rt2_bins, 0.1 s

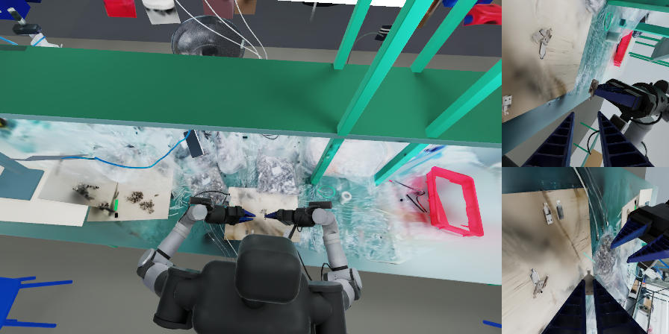R 359 -51 128, 0 84 -55, 1 55 84, 11. L 346 21 142, 18 -88 -43, 32 -36 87, 30. Camera 7 21 1367, 45 2 -89, 9 -100 2

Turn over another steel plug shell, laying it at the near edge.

0 127 128 130 139 136 125 255 129 126 128 118 131 128 181
